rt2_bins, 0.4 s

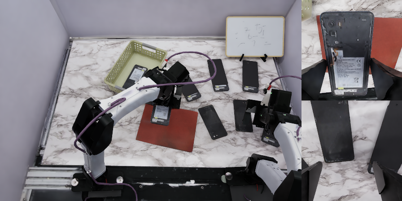R 208 -359 75, 53 -14 -84, -24 -97 1, 92. L 279 30 130, 40 -7 -92, -21 -98 -2, 75. Camera -155 76 940, 49 0 -87, -3 -100 -2

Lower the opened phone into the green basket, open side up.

0 119 116 128 127 125 119 0 160 146 132 128 127 120 86
